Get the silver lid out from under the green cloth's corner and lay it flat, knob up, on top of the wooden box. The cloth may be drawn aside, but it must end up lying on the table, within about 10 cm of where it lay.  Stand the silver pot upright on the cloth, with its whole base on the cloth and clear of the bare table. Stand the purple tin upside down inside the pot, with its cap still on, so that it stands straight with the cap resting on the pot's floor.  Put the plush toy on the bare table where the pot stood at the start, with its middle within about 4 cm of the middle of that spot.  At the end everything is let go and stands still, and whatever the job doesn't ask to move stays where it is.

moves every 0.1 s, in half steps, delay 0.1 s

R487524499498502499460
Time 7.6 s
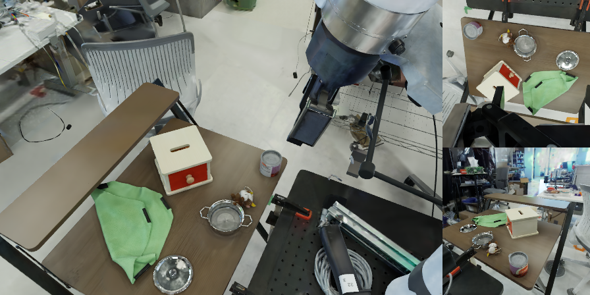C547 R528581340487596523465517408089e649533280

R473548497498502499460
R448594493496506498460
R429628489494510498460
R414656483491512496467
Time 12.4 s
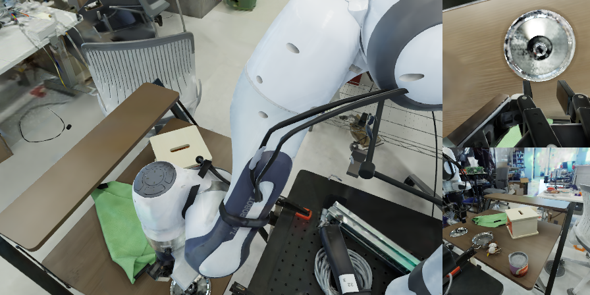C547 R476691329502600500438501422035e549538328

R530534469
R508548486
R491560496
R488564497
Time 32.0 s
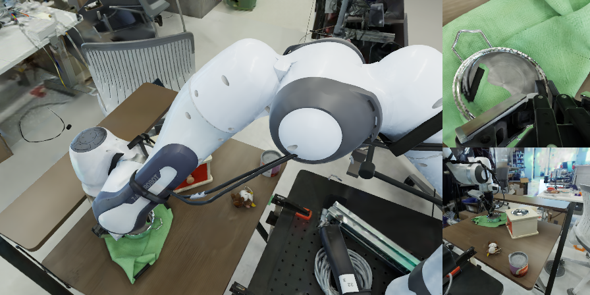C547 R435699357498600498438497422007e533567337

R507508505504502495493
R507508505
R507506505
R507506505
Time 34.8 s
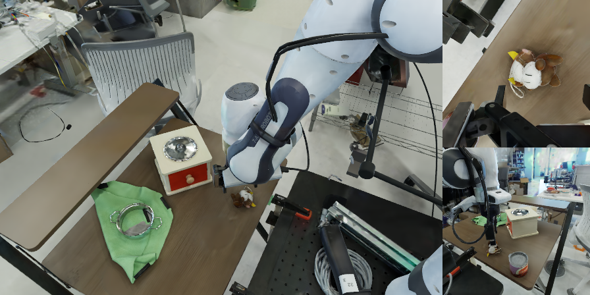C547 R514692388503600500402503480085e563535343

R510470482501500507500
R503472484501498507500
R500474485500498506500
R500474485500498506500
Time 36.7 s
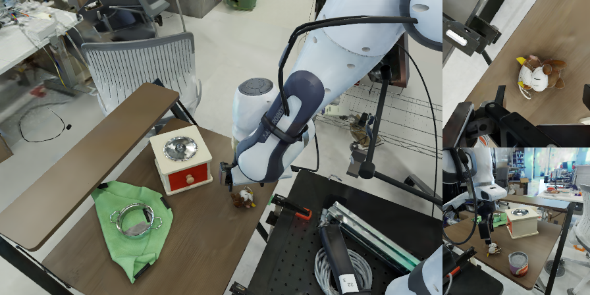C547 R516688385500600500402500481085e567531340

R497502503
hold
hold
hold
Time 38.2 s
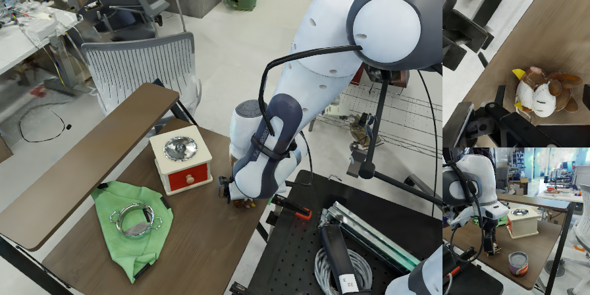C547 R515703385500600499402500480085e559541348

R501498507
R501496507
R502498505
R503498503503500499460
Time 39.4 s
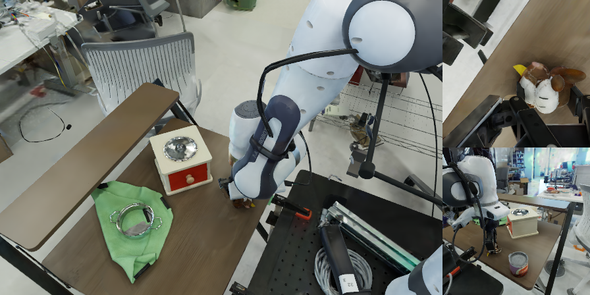C547 R515703387500600500402500480048e558541347

R506442496
R510452491
R513464490
R514478488
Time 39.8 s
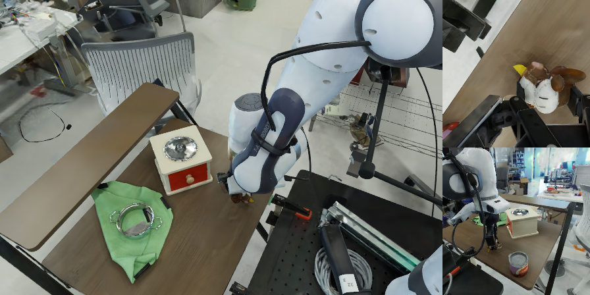C547 R514698388499600501402499480048e560538346

R514486488
R511490489
R510490491
R508490492
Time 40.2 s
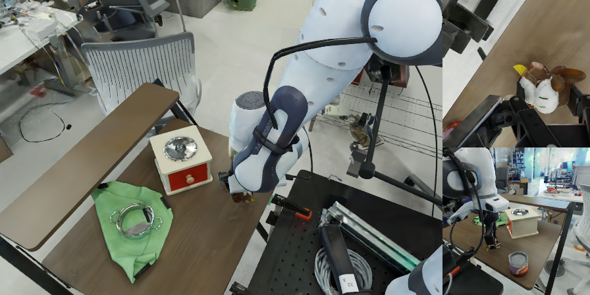C547 R515697387499600501402499480048e561537345

R504492495
R503494497
hold
hold
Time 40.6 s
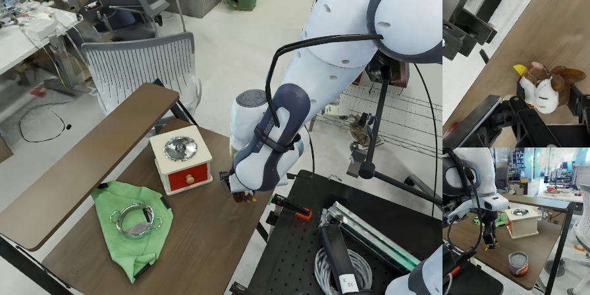C547 R516696386500600500402500481048e562536344

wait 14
R471502492
R443502485
R417500460
R401500441
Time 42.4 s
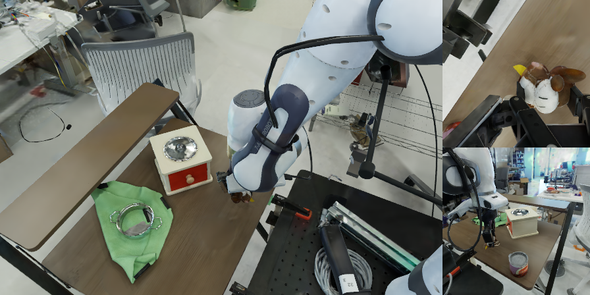C547 R512695385500600500402500481048e561536343

R431508421
R466514412
R496534438
R510548467
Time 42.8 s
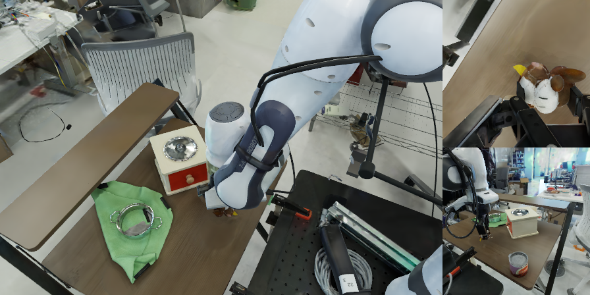C547 R501696371500600499402500480048e555537338

R514550493
R513552505
R508538508
R500522506
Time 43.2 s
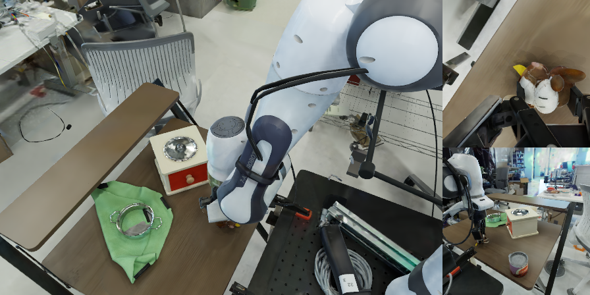C547 R504702369501600499402501481048e553540338

R495510507
R492504508
R492502509
R492502508
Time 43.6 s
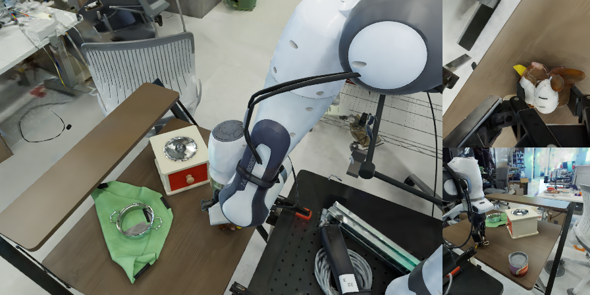C547 R504703369501600499402501481048e552541339

R495504507
R496504505
R499506502
R499504502
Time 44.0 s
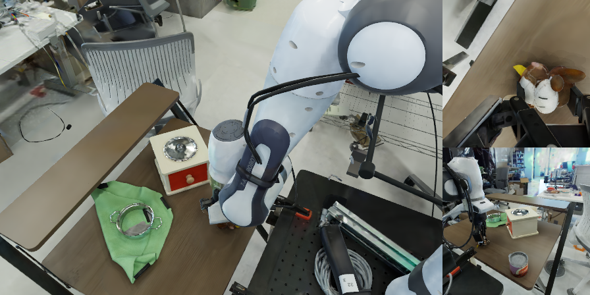C547 R503703370500600500402500481048e552541339

hold
hold
hold
hold
R501500498500498500540
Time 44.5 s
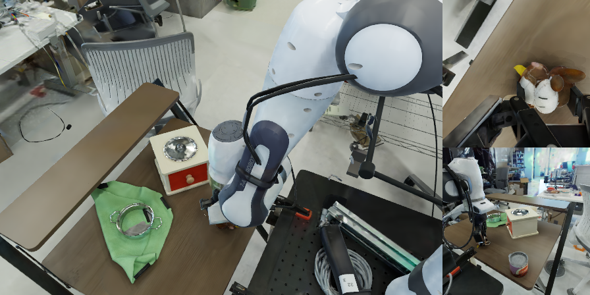C547 R503704370500600500402500481048e551542339

R501498498500500500540
R501474498500500500540
R501450498500500500534
R505418504496500498525
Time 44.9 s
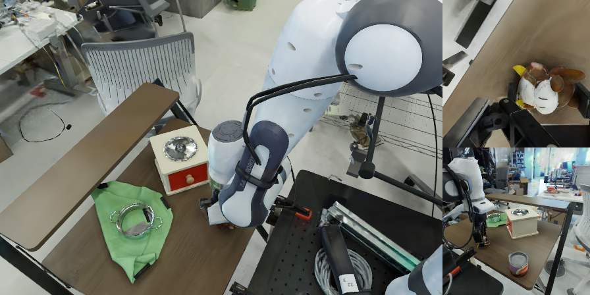C547 R503703370500600500402500481069e552541339

R512390507493500497516
R539376542478504495507
R562372574466506494500
R586390615453508493500
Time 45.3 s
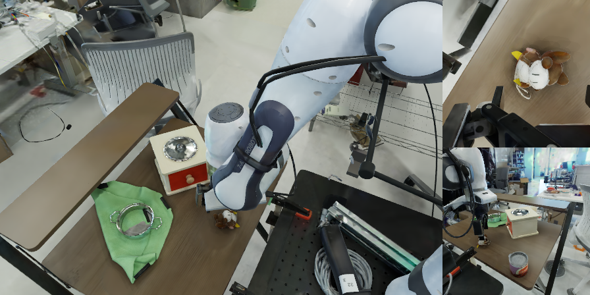C547 R504691375502600494401501484089e560535339

R596412638444508494500
R594444646437508495500
R584472646432508497500
R575502647431510499500
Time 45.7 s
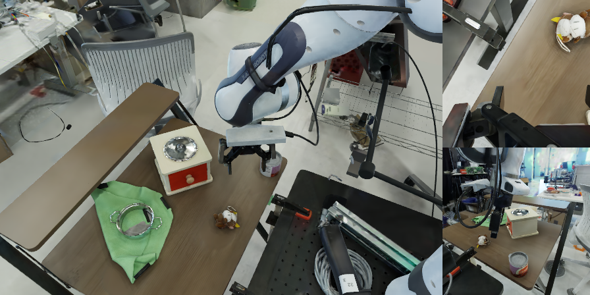C547 R519679394505595470400502490089e570534348

R571528651431510499500
R566554647439508500500
R564568642445506501500
R547570611458504502500
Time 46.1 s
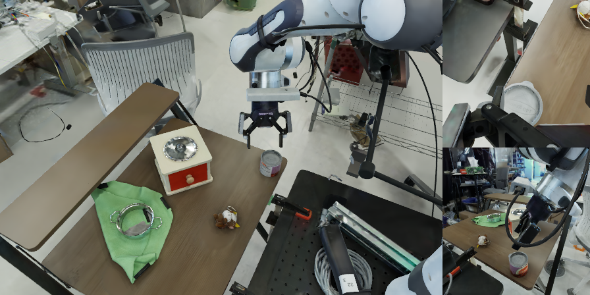C547 R534681415504579439400502497089e573554368

R529562586472504504500
R507534560485502505500
R499510532490500502500
R499492519494498504500
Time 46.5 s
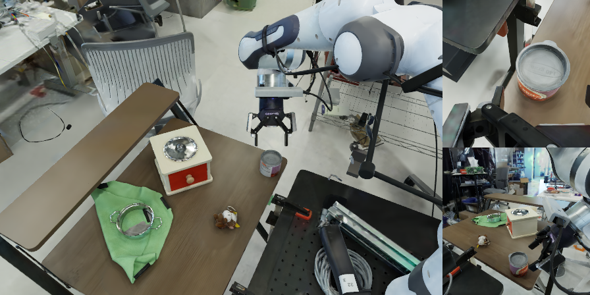C547 R538690424502572431400501499089e574572379

R502482512
R505482509
R507484505
R507490503
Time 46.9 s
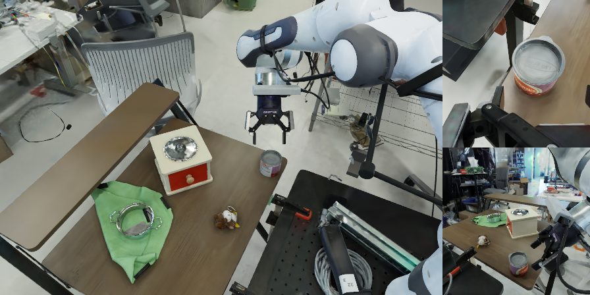C547 R537690426502572430400501498089e574576379

R508496501
R506502500
hold
hold
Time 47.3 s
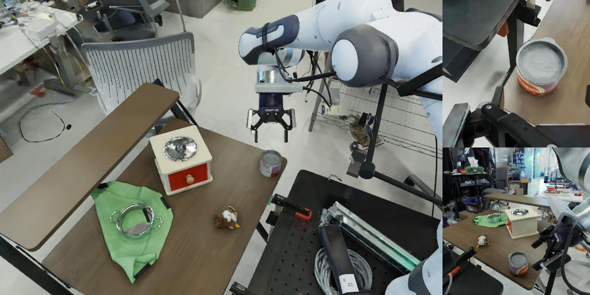C547 R538689426501571430400500498089e574576380

R496500498
R496498498
hold
hold
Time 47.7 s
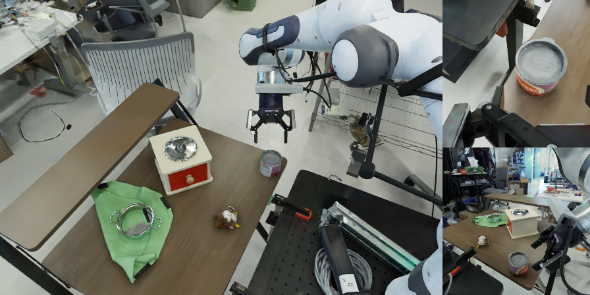C547 R538689426501571429400499498089e575576380

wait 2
R500518480
R497538460
R497558440
R497570429
R500558433
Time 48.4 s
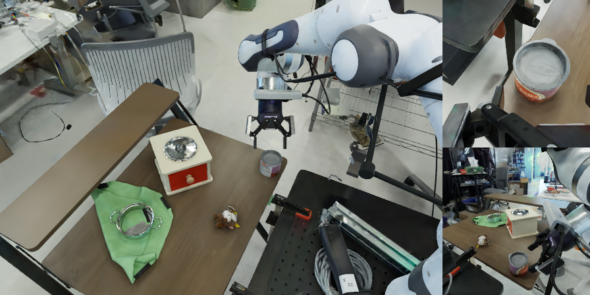C547 R537695421500570428400499499089e574576380

R505542441
R506520461
R508504477
R505492487
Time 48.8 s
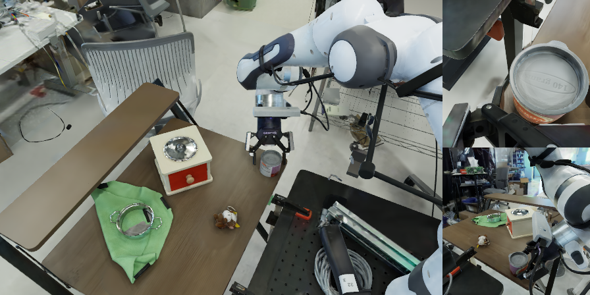C547 R537702415501569428400500498089e573576379

R503488493
R504488491
R505496487
R506504485499500497460
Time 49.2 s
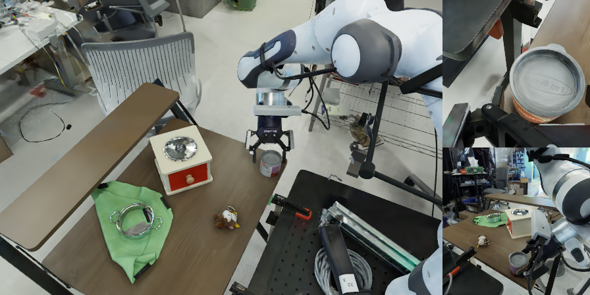C547 R537700415500571430400499499089e573573379

R507510490499500497460
R504510495499500497460
R502508501499500497460
R500504504500500500460
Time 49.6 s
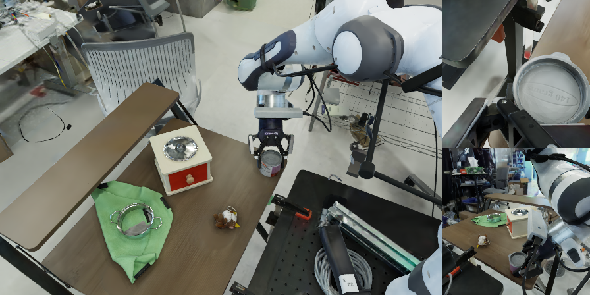C547 R538700413501571429400500498065e573571378

R500504506500500500460
R500486506500500500460
R500470506500500500460
R500456504
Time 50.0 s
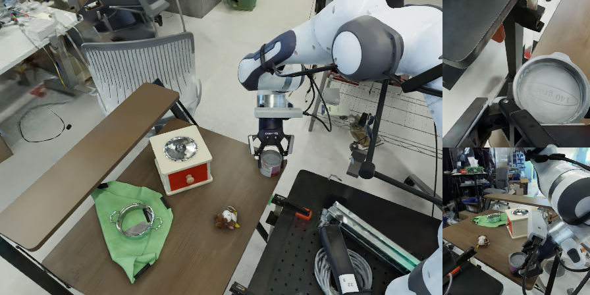C547 R538700413501571430400500499065e573571378

R499446502
R499454497
R501464492
R503476488
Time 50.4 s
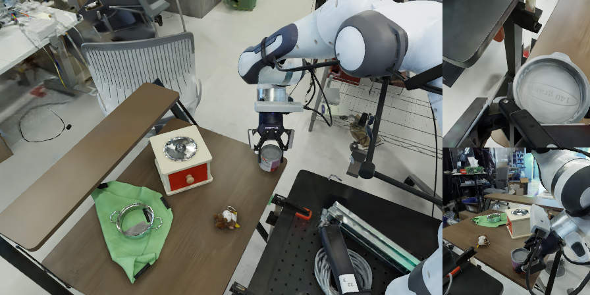C547 R537695415500572431400499498065e573569377

R504484486
R504488486
R503488488
R503488493
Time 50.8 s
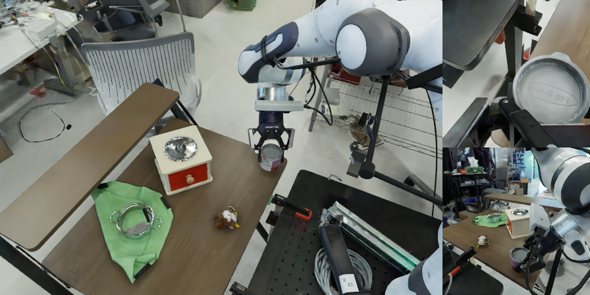C547 R538695414501572430400499498065e574568377

R502488496
R501492498
R500496500
hold
